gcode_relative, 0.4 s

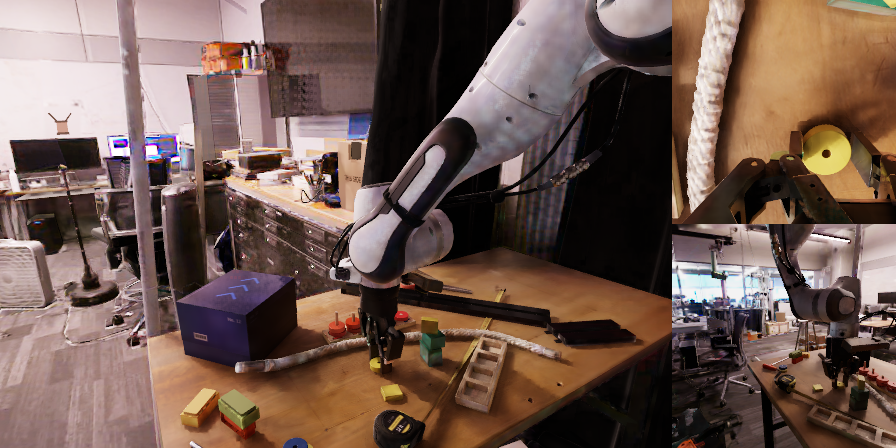R 566 -32 17, -2 1 -100, -94 35 2, 36. Camera 133 471 469, 71 -66 -26, -68 -73 -3

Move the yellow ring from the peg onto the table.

G91 G1 X-0.1 Y0.2 Z-0.2 A0.0 B0.0 C0.0 S0.2
